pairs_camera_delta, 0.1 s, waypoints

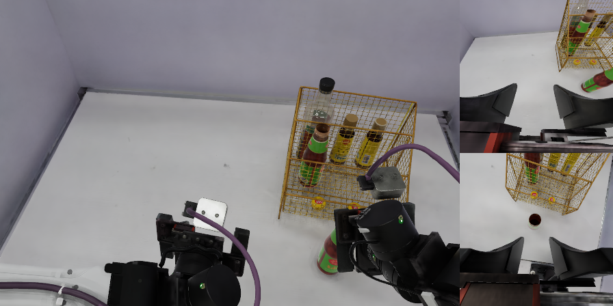R 225 155 620, -2 -15 99, 100 -10 0, 59. L -35 139 651, 18 -59 79, 98 16 -11, 83. Camera 777, 0 -64 -77

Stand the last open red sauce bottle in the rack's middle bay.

R: position x=-5 y=-17 z=-6 rotation rx=+5.7 ry=-0.9 rz=+4.2 grip=+1 | L: position x=-12 y=-4 z=+0 rotation rx=-0.6 ry=-0.6 rz=-0.8 grip=+1
